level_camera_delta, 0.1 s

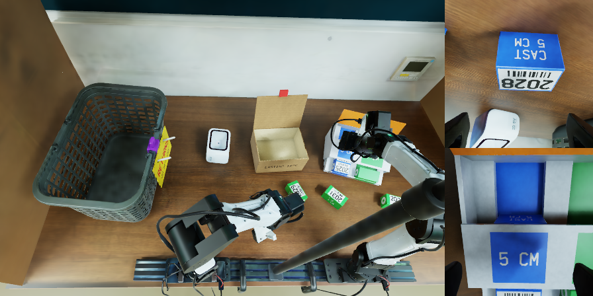R 514 796 529, 15 84 53, 96 0 -27, 86. L 107 850 307, -28 84 46, -85 0 -52, 75. Camera 940, 3 84 54, 100 -4 0

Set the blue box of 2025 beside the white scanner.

R488530466489499503501 L500500500500500500501
